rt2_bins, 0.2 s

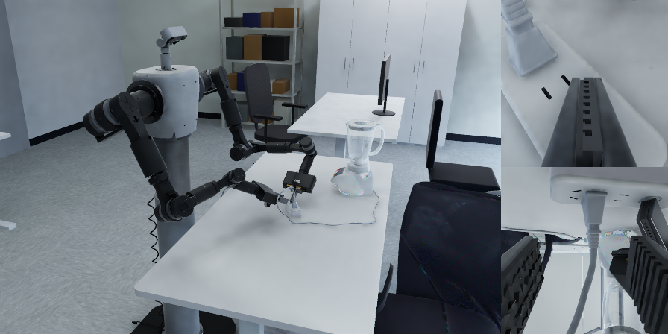R 501 83 86, 67 60 -44, -66 75 1, 39. L 519 176 47, -11 -82 -57, -99 14 0, 0. Camera 989 -1677 903, -32 88 -34, 94 34 0

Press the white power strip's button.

0 128 128 128 128 128 128 128 129 126 130 126 127 128 255
